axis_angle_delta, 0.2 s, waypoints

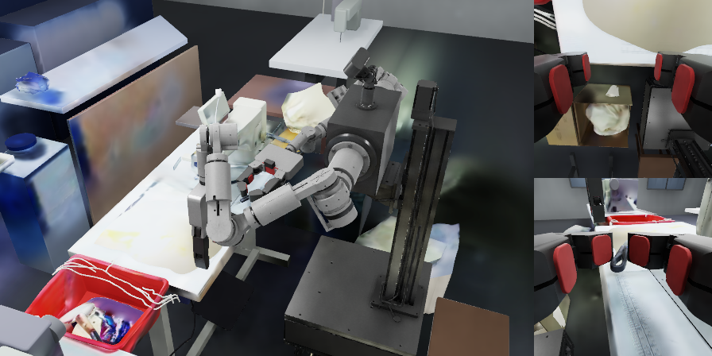R 405 110 218, 26 94 -19, 96 -27 0, 3. L 387 431 210, 2 0 -100, -1 -100 0, 106. Camera -253 1516 1363, 31 -77 -56, -93 -37 0

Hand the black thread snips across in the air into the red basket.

right position: -0.2 0.1 0.5; rotation: 0.12 0.06 0.99 0.9; gripper: 0.0
left position: 0.1 -0.1 0.2; rotation: -0.64 -0.77 0.02 0.1
